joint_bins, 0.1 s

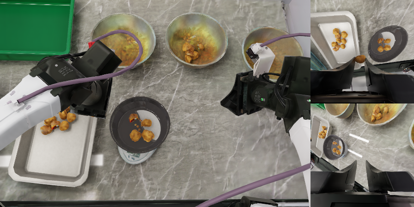R joints -8 71 55 -40 -33 -14, 293 -260 161, 54 48 -69, 38 -87 -31, 29. L joints -42 97 84 -61 -8 -30, 262 81 146, 29 -8 -95, -19 -98 3, 30. Camera 3 -10 848, 37 -8 -93, -2 -100 8

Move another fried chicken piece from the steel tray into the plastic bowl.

128 128 128 128 128 128 93 123 141 140 131 132 138 89
